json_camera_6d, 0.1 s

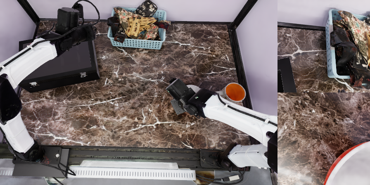R 193 38 804, 6 -2 100, 89 -45 -6, 5. L -215 -283 800, 26 -46 85, 95 -3 -31, 31. Camera 824, 0 -36 -93
{"right": {"position": [0.193, 0.038, 0.804], "rotation": [-0.446, -0.895, 0.003, 0.893, -0.446, -0.061], "gripper": 0.005}, "left": {"position": [-0.215, -0.283, 0.800], "rotation": [-0.166, -0.889, -0.427, 0.950, -0.028, -0.311], "gripper": 0.031}}

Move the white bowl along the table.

{"right": {"position": [0.191, 0.034, 0.809], "rotation": [-0.446, -0.895, -0.032, 0.894, -0.443, -0.059], "gripper": 0.000}, "left": {"position": [-0.215, -0.283, 0.800], "rotation": [-0.166, -0.889, -0.427, 0.950, -0.028, -0.311], "gripper": 0.031}}
